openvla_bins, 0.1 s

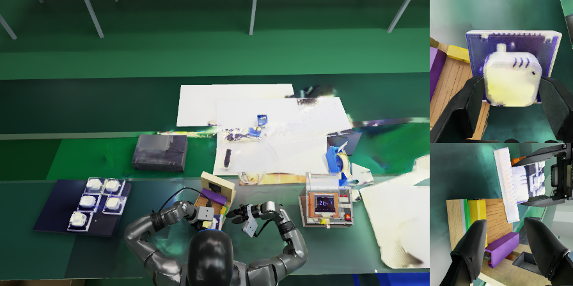R 63 306 1012, -84 36 41, -54 -68 -50, 38. L -26 327 1018, 60 52 61, -16 82 -55, 51. Camera 1178, -1 -57 -82

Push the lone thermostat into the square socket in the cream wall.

128 129 127 130 128 126 122 128 128 128 128 128 128 33
